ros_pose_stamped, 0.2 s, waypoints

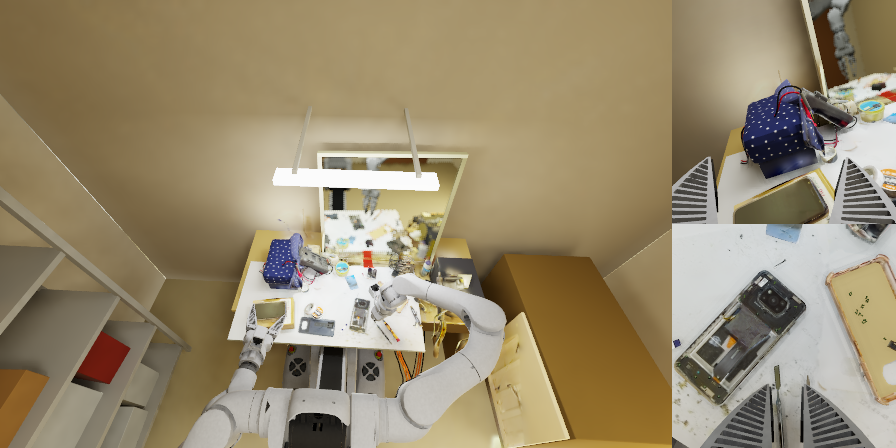R 443 -200 57, 16 5 -99, 52 -85 4, 28. L 370 251 226, 94 -2 -34, -13 -95 -29, 119. Camera -96 -50 1313, 65 4 -76, 5 -100 -1
right_pose: {position: {x: 0.4428, y: -0.1998, z: 0.0572}, orientation: {x: -0.958, y: -0.273, z: -0.085, w: 0.002}}
right_gripper: {position: 0.0280}
left_pose: {position: {x: 0.3705, y: 0.2512, z: 0.2264}, orientation: {x: -0.807, y: 0.136, z: -0.568, w: 0.083}}
left_gripper: {position: 0.1187}

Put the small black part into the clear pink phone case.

right_pose: {position: {x: 0.4917, y: -0.1788, z: 0.0516}, orientation: {x: -0.970, y: -0.222, z: -0.098, w: -0.005}}
right_gripper: {position: 0.0291}
